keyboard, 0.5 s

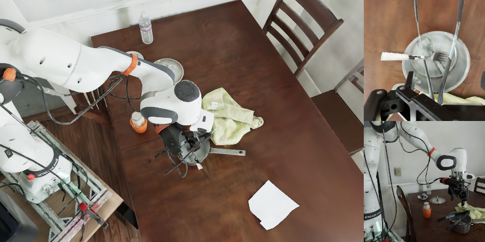R 11 922 389, 0 100 1, -54 0 84, 88. Camera 1123, 0 89 45, 100 0 0

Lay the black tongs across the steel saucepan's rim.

-
